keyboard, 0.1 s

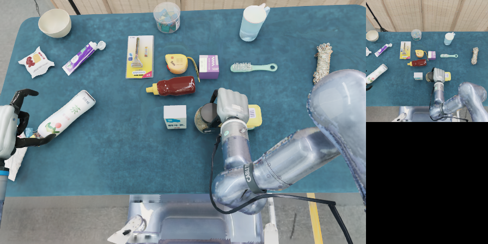R 59 614 241, -65 76 9, 13 0 99, 61, tips -29 89 118, -44 140 131, -41 81 83, -51 85 62, -65 76 51. L -352 487 191, 39 73 56, -26 -50 83, 92, tips -17 71 137, -11 153 144, 11 77 95, 23 85 78, 40 86 69. Camera 715, -3 94 33, 100 4 0

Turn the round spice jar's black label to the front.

R> a2 f2 x29 L> z5
